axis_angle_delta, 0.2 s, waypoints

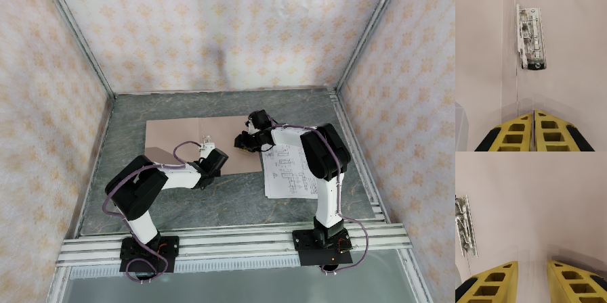R 398 -37 22, 26 56 -78, 0 -81 -58, 24. L 316 99 29, 69 1 -72, 0 -100 -1, 0. Camera -185 46 914, 53 -3 -85, -5 -100 1

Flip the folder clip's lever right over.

right position: -1.1 -0.8 -2.5; rotation: -0.73 0.66 -0.18 5.1; gripper: 2.4
left position: 1.6 0.5 -1.7; rotation: 0.04 0.11 0.99 2.2
